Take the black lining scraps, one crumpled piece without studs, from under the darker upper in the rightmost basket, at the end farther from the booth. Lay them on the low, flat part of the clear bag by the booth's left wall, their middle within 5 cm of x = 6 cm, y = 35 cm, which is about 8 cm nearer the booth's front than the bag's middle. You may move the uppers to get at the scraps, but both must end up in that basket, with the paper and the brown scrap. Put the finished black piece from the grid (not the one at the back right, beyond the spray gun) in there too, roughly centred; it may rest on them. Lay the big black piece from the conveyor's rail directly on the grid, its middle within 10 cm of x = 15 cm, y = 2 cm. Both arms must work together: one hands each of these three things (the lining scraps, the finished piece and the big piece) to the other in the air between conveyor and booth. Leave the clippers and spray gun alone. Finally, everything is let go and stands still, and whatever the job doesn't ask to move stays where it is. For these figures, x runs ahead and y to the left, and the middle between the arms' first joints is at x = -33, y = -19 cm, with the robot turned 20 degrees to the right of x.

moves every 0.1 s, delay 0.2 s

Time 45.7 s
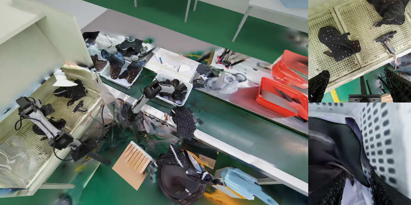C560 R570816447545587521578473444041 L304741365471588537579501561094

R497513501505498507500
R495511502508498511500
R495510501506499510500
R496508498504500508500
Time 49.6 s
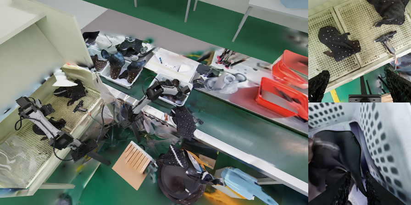C560 R569817449527588539569510429026 L304741365471588537579501561094

R492507504503503507495
R493509502502502506500
R494509502501502505500
R494509502501502505500
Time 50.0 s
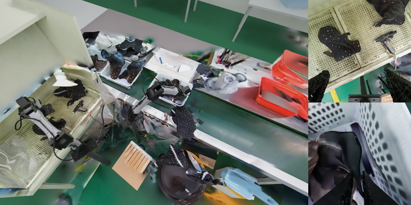C560 R568816450525588541567515427017 L304741365471588537579501561094

R494509501501501505483
R494507501500500504483
R495508499499500503487
R497509497498500502491
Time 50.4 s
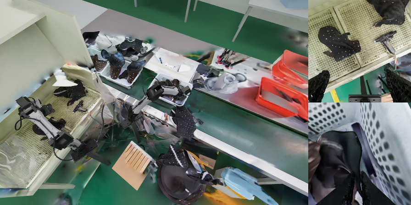C560 R568816450523587543565520427010 L304741365471588537579501561094

R497509497497500501493
R497509497497500501493
R497508497497500501494
R497508497497500501494
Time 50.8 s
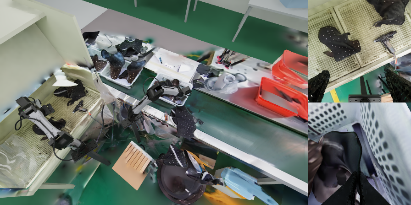C560 R568816450522587544564521426007 L304741365471588537579501561094

R497508497497500501494
R497508497497500501494
R497508497497500501494
R497508497497500501494
R497508497497500500494
R497508497497500500494
R497509497497499500494
R498504496495499498494
R499498495494499496494
R500491493492500492494
R501483492489500489494
R503472488487500484494
R505462486484499480494
R511447479483499478494
R518435473483499476494
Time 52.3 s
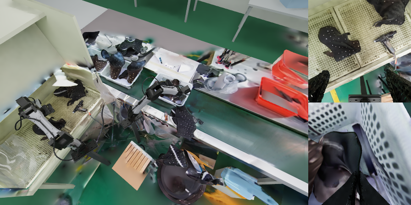C560 R567814450527588540565514425007 L304741365471588537579501561094

R522423471486499479494
R519434476489499482495
R520425478493499485495
R514418479495499488496
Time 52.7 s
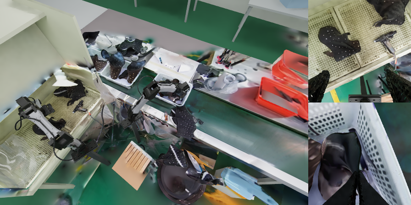C560 R569803447536588531567499426005 L304741365471588537579501561094

R511426483497500489497
R504420487499499490497
R493416488499499492497
R494423490500498491497
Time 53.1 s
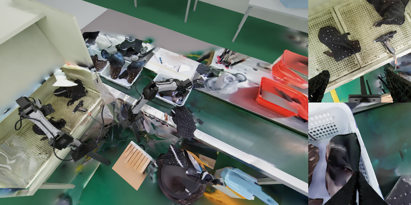C560 R572792443539588526566493425004 L304741365471588537579501561094

R490416489501498490497
R490433489501499491498
R493443491501499492498
R496453492501499492498
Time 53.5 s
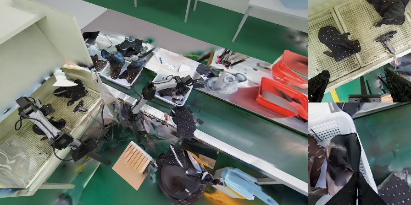C560 R571779443539588526566492426003 L304741365471588537579501561094

R498458492501499491498
R499460493501499491498
R500460493501499491498
R500462494501499491498
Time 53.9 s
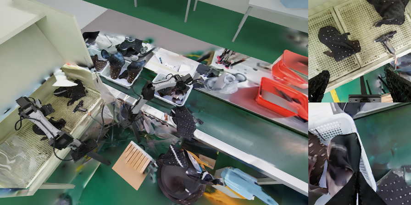C560 R570777442539589526567492426003 L304741365471588537579501561094

R501466496502499492498
R502475499502499493498
R502488501501500496498
R502499502
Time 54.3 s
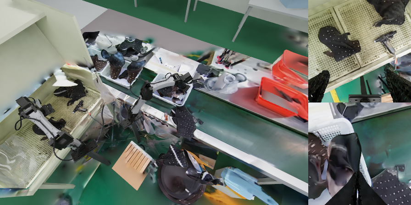C560 R569767440544586526566488426003 L304741365471588537579501561094

R503505502
R503505503
R503505503
R503504503
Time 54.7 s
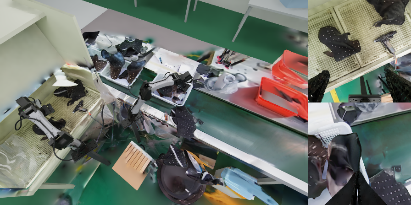C560 R569766440545585526566488426003 L304741365471588537579501561094

R503504502
R503504502
R503504502
R503504502
R502504501
R502505501
R501505500
R501505500
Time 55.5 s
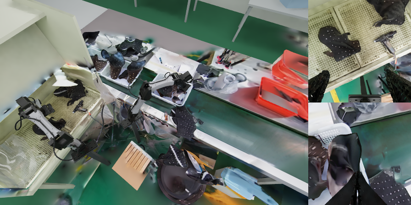C560 R570766440546585527566487426003 L304741365471588537579501561094

R500504500
R500503500
hold
hold
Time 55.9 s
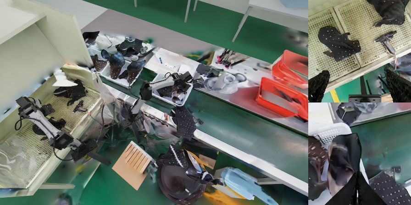C560 R570767440546585526566487426003 L304741365471588537579501561094

hold
R491488499
R482476498
R482475497
R471468499501499500498
R460460502
R450453504502498499498
